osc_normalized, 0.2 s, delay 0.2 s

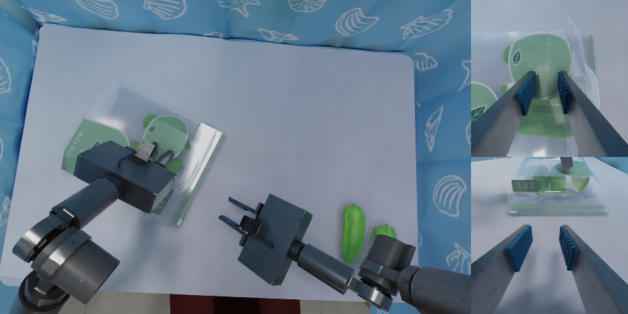R 348 5 64, 40 68 -62, 87 -50 1, 35. L 487 157 75, 44 -23 -87, -50 -87 -2, 29. Camera 402 12 637, 12 -4 -99, -5 -100 4

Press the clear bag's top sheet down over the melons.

[0.000, 0.000, 0.000, 0.000, 0.000, 0.000, 0.03, 0.001, -0.004, 0.001, 0.000, 0.000, 0.000, 0.20]
